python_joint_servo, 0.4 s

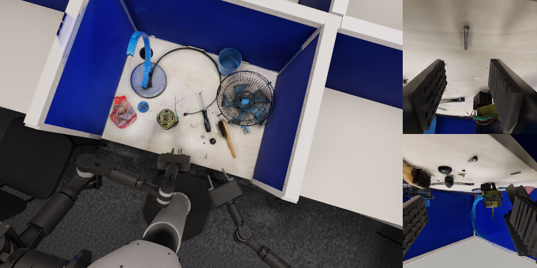R joints 98 -56 20 107 -43 -28 71, 368 -157 88, 68 61 -40, -67 74 -1, 70. L joints 44 94 3 -89 -17 98 75, 421 60 49, 49 10 -87, -20 98 0, 35. Camera 435 -57 1228, 9 2 -100, 28 -96 0
right.servo_j([1.716, -0.979, 0.343, 1.859, -0.756, -0.482, 1.232])
right.gripper.move(0.070)
left.servo_j([0.769, 1.639, 0.060, -1.560, -0.299, 1.713, 1.315])
left.gripper.move(0.035)

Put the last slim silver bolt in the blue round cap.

right.servo_j([1.716, -0.988, 0.342, 1.855, -0.761, -0.473, 1.235])
left.servo_j([0.777, 1.617, 0.101, -1.527, -0.287, 1.618, 1.345])
left.gripper.move(0.023)
